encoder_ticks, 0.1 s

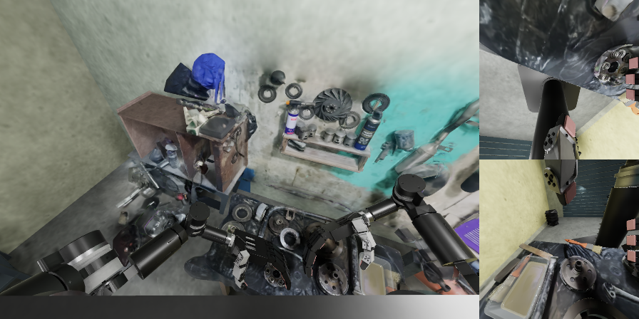R joints 136 -58 -121 -57 -69 -102 147, 317 -380 205, -86 47 21, -3 35 -93, 117, tips -38 84 168, 68 210 227, 67 238 202, 64 257 170. L joints 40 104 143 31 73 60 64, 301 -45 79, -94 -32 -10, -27 55 79, 122, tips -35 -91 164, 69 -223 214, 65 -250 189, 64 -265 153. Torso joints 27. Base. Camera 108 -2 929, 71 0 -71, 0 -100 0
3600,1392,673,1396,1264,889,3717,117,-38,84,168,68,210,227,67,238,202,64,257,170,2502,3231,3672,2401,2882,2734,2780,122,-35,-91,164,69,-223,214,65,-250,189,64,-265,153,27,0,0,2048

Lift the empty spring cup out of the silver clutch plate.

3600,1392,673,1396,1264,889,3717,117,-37,85,167,68,210,227,66,238,202,64,257,170,2506,3228,3668,2402,2878,2731,2778,122,-34,-91,164,69,-223,214,65,-250,189,64,-265,153,27,0,0,2048
